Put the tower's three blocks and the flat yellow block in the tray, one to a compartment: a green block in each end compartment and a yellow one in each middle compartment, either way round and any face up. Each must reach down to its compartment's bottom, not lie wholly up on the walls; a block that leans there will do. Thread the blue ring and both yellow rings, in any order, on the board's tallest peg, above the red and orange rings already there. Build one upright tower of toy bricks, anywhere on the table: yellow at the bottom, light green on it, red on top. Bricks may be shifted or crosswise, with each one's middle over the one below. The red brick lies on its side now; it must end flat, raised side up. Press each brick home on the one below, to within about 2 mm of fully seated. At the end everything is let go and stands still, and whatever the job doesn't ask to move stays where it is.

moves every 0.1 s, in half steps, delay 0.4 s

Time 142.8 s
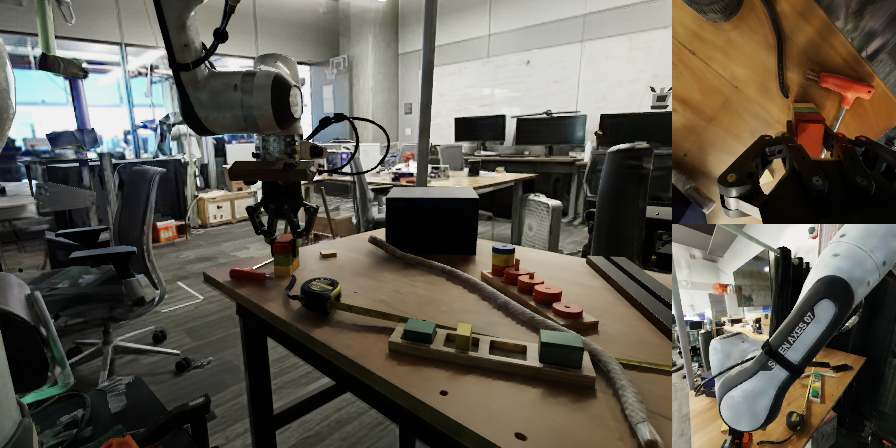C512 R477559437500600500401500516032e462428338

R500510494
R500510494
R499510493
R499510493
R499510493
R499510493
R499510493
R499510493497500500524
R499510493497500500524
R499510493497500500523
R499504496500500500515
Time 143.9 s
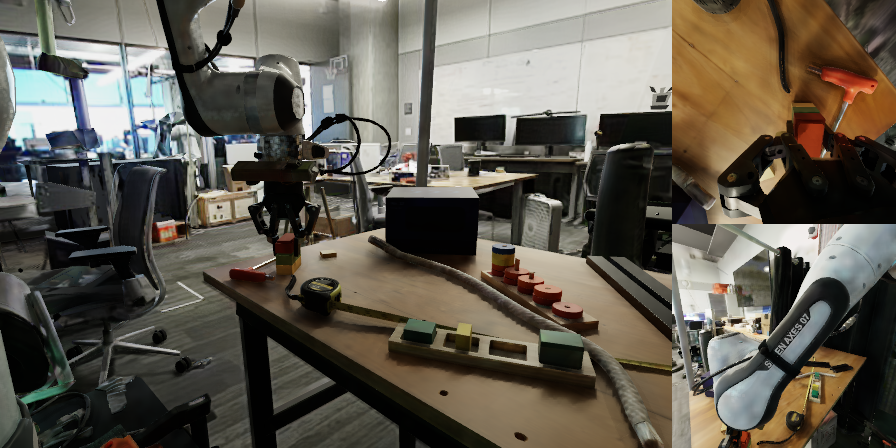C512 R477559438500600500401500516032e462429339

R500466500501500499507
R499432501
R499406499
R495388491
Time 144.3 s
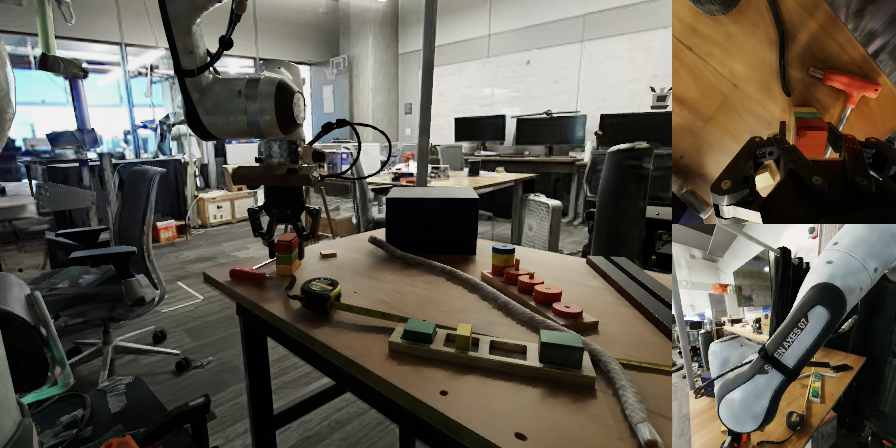C512 R477561437499600499401499516052e463430339

R489410485
R484438482
R483474481497500503460
R483496481497500505460
